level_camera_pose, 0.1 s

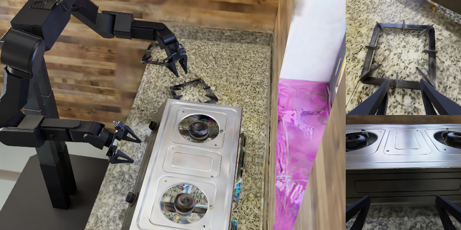R -142 1233 1128, 90 38 -19, -20 0 -98, 99. L 40 1277 1652, 40 71 -58, -84 4 -53, 45. Camera 1361, 0 68 73, 100 0 0
R464808532590538481480500402099 L510819663540571442416504447045

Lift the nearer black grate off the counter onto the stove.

L512820665537572442414503449045
